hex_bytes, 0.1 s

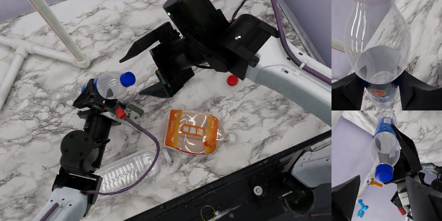R -61 538 209, -69 72 6, 46 50 -73, 74. L -156 632 209, 19 13 97, 70 68 -22, 50. Camera 777, 0 97 24, 100 0 0

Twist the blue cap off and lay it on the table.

800800800800800800302800800800800800800EB7
